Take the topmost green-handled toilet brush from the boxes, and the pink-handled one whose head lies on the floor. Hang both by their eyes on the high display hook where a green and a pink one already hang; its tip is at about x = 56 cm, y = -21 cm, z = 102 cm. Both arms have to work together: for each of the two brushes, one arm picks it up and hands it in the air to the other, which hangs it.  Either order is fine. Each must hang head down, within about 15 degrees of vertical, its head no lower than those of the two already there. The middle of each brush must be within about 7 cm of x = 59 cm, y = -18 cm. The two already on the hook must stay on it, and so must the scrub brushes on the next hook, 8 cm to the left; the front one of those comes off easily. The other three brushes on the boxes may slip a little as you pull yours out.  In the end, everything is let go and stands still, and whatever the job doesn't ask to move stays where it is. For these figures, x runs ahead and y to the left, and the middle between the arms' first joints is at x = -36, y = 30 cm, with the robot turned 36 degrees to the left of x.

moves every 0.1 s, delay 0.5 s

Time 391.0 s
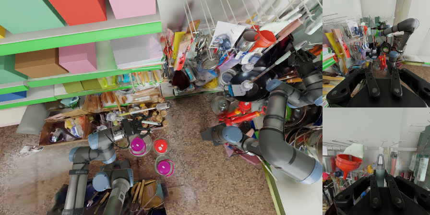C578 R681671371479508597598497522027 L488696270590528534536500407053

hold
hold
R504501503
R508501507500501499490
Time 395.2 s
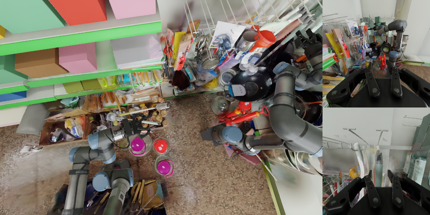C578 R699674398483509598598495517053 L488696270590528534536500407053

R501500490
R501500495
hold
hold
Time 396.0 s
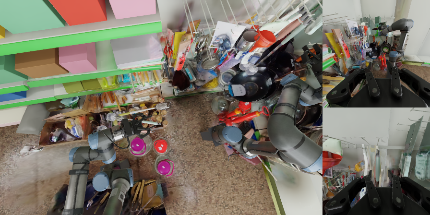C578 R703674374483509598598495517053 L488696270590528534536500407053

hold
hold
hold
hold
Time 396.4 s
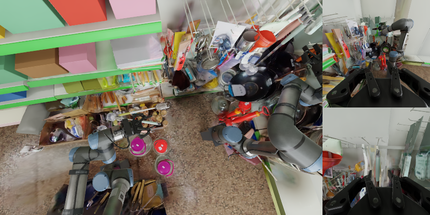C578 R703674374483509598598495517053 L488696270590528534536500407053

hold
hold
hold
hold
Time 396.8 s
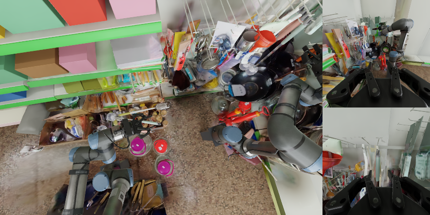C578 R703674374483509598598495517053 L488696270590528534536500407053

done
